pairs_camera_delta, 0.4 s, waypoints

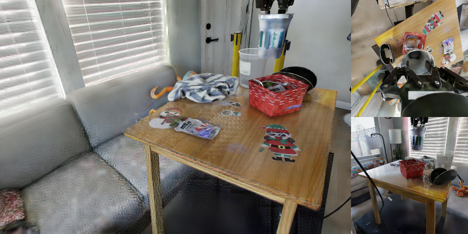R 287 -282 642, 7 90 44, -88 26 -39, 59. Camera 334, -6 -88 -47

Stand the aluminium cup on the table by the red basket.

position x=+20 y=+101 z=-105 rotation rx=+1.6 ry=-2.7 rz=-0.9 grip=+1
